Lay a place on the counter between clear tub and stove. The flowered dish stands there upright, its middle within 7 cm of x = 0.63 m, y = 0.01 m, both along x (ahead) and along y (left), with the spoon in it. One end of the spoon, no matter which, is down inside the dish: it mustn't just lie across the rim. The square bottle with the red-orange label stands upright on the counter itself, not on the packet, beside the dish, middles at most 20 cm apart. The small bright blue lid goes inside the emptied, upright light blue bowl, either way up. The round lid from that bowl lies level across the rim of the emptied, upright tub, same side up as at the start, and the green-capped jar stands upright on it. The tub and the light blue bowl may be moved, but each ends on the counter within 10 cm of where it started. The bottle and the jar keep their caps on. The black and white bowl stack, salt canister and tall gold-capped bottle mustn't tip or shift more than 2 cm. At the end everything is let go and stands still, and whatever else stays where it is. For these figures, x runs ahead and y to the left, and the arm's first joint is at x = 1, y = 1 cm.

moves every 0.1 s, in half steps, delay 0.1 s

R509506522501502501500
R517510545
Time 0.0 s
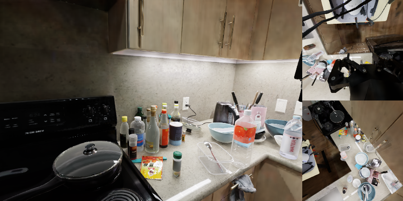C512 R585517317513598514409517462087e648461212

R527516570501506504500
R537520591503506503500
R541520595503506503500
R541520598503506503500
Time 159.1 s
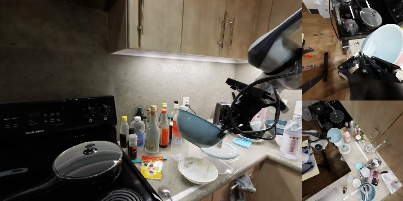C512 R566558370440580500471479593005e630446272

R561426536515514478495e528496445
R564442539511514479495
R565450544509514481495
R563454551511514482495
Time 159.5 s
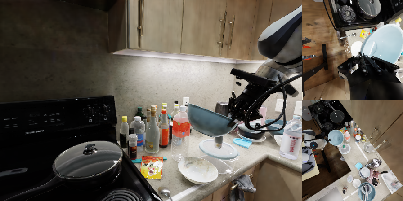C512 R578552376453588510473475593005e634445265

R544458541508512488495
R542462546505512490495
R543466550505512490495
R556470560506512489495
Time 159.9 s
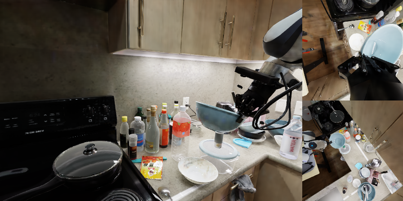C512 R589549382462591516475473593005e635445264

R542474554503510492495
R544482560503512492495
R547486566502512490495
R556488573503514489495
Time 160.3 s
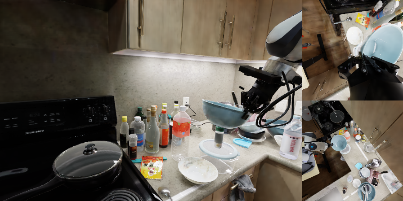C512 R598548388468593520478472593005e634445266

R543486564502512490495
R542492570502512490495
R542496575502512490495
R546500585502512490495
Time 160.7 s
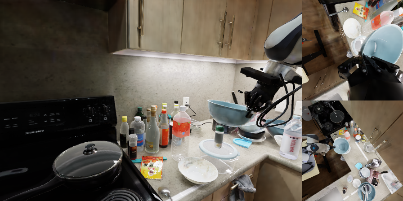C512 R606549396475594523481472594005e632445270

R535500574502510493495
R532506579502510493495
R530512586502510493495
R533516595502510493495
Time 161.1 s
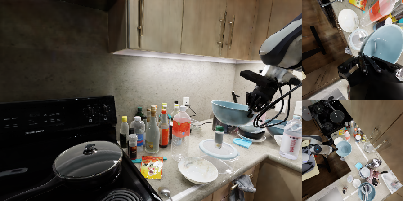C512 R614552404481595525484472595005e628447278

R522512580502508496495
R516518586502508496495
R510524591501508499495
R510528599503508500495
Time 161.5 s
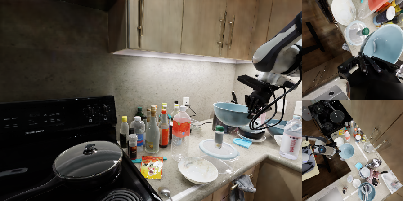C512 R620556413487596526486472595005e624450287

R504522586501506501495
R503526589503504500495
R502530593503504500495
R503534601504504502495
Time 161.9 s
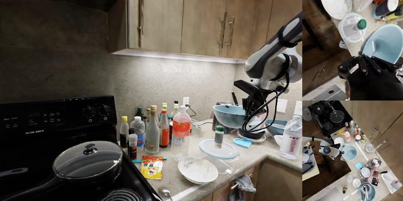C512 R624562423492596527489472595005e620455297

R499526588
R499530591503502503495
R498532595503504503495
R497536603
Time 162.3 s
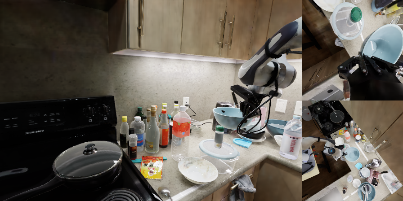C512 R628568432495596527490472596005e617461306

R492528589501502504495
R492536589501504504495
R491540590500504506495
R490546596501506507495
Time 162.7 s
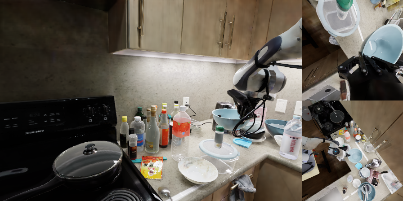C512 R631574443499596529491471595005e616469315

R487534577500506508495
R483546573500506508495
R479554571500504508495
R476556568500504511495
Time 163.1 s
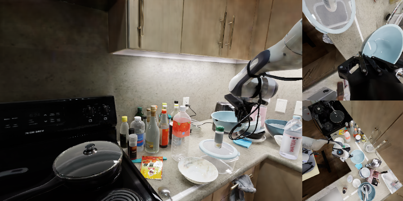C512 R634581451502596529491471595005e615478323

R473562563500504511495
R474562554500504511495
R471554548500504511495
R470544544501504513495
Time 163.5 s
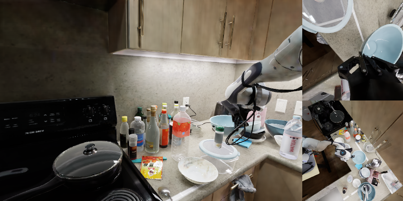C512 R634591457503596529491472595005e615487329

R470532538501504513495e520548525
R470522536502502514495
R475516532501502513495
R478512529501502510495
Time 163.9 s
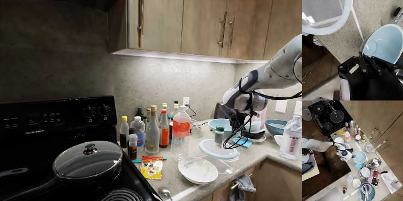C512 R633598460502596528492472596005e616493332

R479510527502502509495
R476512525502502509495
R476512525501502510495
R478510523501502510495
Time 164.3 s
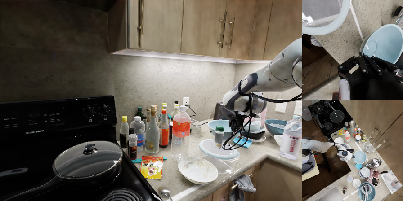C512 R633600461502596529492472596005e617496333

R478504523501504510495
R478500520501504510495
R477496519501504510495
R477494516501502510495
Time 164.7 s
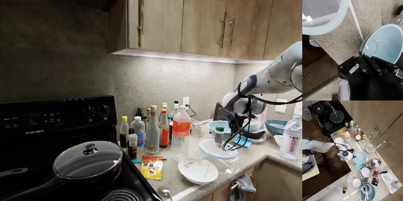C512 R633602462502596529492472596005e617498334

R477494516501502510495
R478494515501502510495
R481494512501502507495
R487498507
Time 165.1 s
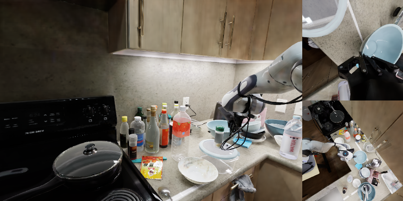C512 R632602463500596530493470595005e618498334

R491500502
R494502500
hold
hold
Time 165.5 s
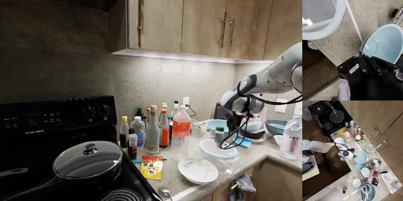C512 R631601464499596529494471595005e618499334

hold
hold
hold
R500508497497500506495
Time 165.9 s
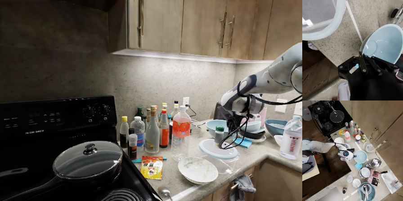C512 R630602464498596529495471595005e618499335

R500516497495500510495
R501518499495498510495
R503520503497498508495
R501520504497496506495
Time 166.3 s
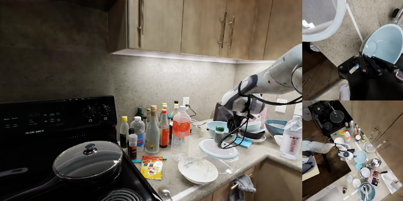C512 R630603463495596527497473596005e620500335

R498518504498496504495
R496518504
R497520503
R497516503
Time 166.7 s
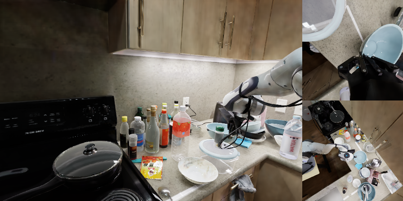C512 R631606463493596526498474597005e621503336

R499512501
R500506503
R500504503
hold
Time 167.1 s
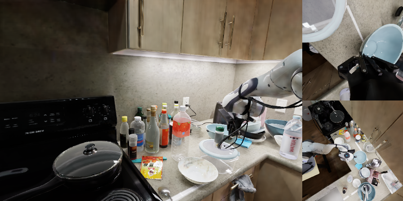C512 R630607463493596526498474597005e621504336

hold
hold
R500502503500496500531
R499502501500498500531
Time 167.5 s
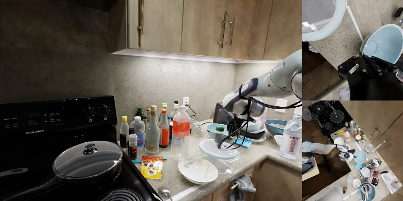C512 R630608464492596526497474596005e621504336

R500502500500500500530
R500504497500500500520
R502506496500500500511
R502506496
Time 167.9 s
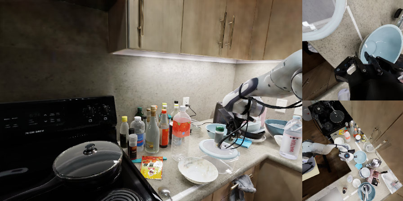C512 R630607464492596526496473596035e622504336

R502504496
hold
hold
hold
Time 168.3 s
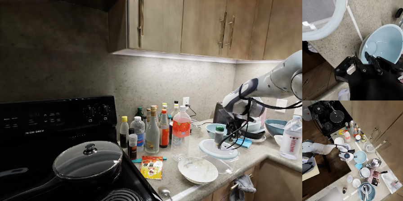C512 R630608464492596526496474596036e622504337

hold
hold
hold
hold
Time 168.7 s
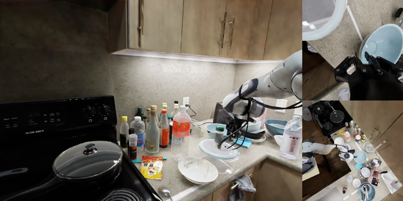C512 R630608464492596526496473596036e622504337

R499496499
R499496499
R499496499
R499496499
R499496499
R499496499
R499496499
R499496499
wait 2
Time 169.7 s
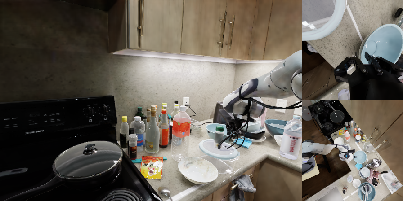C512 R630608464492596527496473596036e622504336

hold
R499502496
hold
hold
R502478493
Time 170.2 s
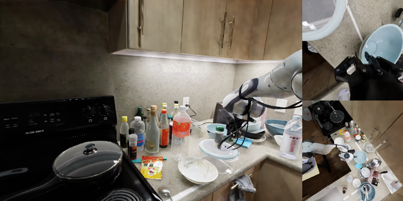C512 R630608464492596526496473596036e622504336

R505454487
R521432481500506503500
R539418475500514508500
R565436476499524517500
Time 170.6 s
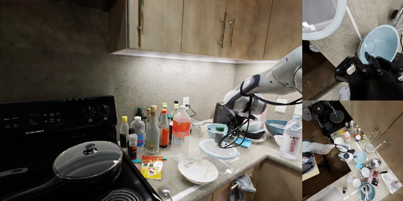C512 R631602463491596528498472596036e622500335

R584460477499534523500
R573484482498528518500
R574498486498532521500
R571502494499536525500
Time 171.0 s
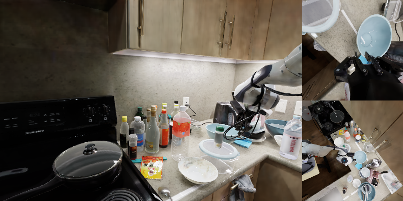C512 R643595461487594530513472595036e627493333

R571510503500542530500
R573516511502544531500
R563534524502546531500
R552554536502546531500
